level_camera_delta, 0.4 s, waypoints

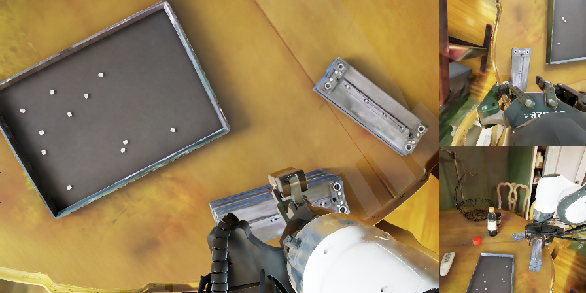R 166 574 -142, 1 100 -1, -29 1 96, 68. Camera 681, 15 98 -9, 99 -15 0

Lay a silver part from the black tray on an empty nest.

R401497556500502501460
